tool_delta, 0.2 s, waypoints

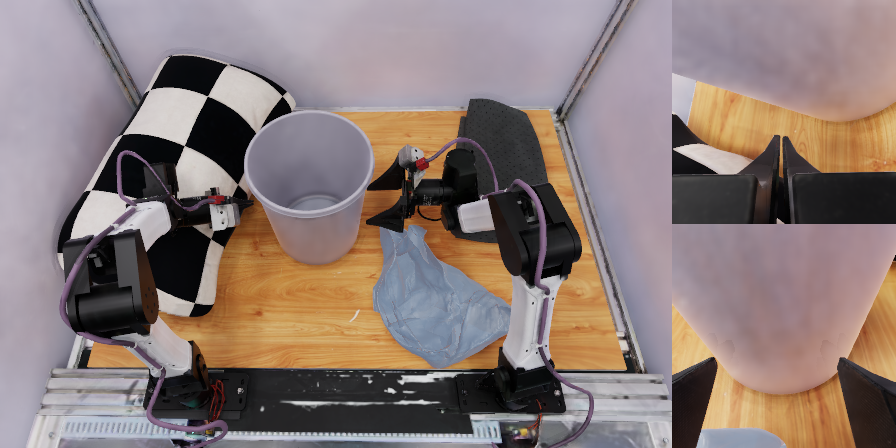R 56 846 543, -100 4 4, 4 7 100, 87. L -210 836 539, 89 31 33, 9 60 -79, 0. Camera 962, -2 87 50, 100 3 0

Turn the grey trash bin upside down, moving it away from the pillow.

R517500505504503494500 L516492503500509509500
